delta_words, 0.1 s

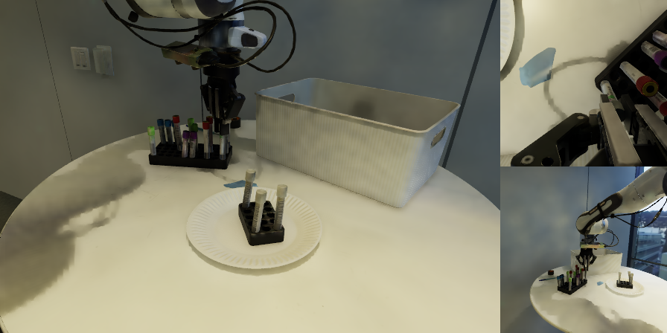R -56 248 703, -1 100 0, -62 0 79, 16. Camera 346, 1 44 90, 100 -3 0

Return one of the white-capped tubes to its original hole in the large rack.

R down 8 tipaway 0 close 16
